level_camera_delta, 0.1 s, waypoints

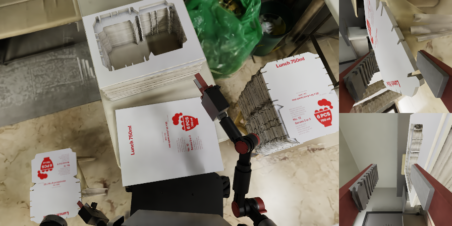R 86 834 355, -50 0 87, 0 100 0, 39. L -508 1380 -143, -73 49 47, 41 87 -28, 48. Camera 1141, -2 97 26, 100 2 0

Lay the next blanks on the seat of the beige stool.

R500500500500500499499 L528455480500500498501
